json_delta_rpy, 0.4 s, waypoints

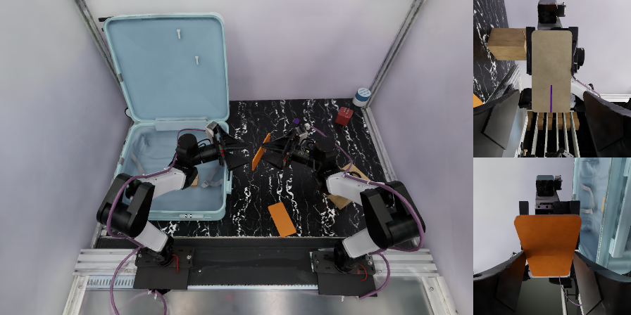R 301 -39 243, 43 90 -1, -1 -1 -100, 62. L 291 31 244, 34 -94 -1, 1 -1 100, 87. Camera -197 10 958, 55 5 -83, 4 -100 -4

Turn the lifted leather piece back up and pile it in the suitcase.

{"right": {"position": {"x": 1.1, "y": -0.5, "z": -1.3}, "rotation": {"roll": -7.7, "pitch": -15.1, "yaw": 0.7}, "grip": 0.24}, "left": {"position": {"x": -0.6, "y": -2.7, "z": -1.1}, "rotation": {"roll": 0.3, "pitch": 0.2, "yaw": -0.3}}}
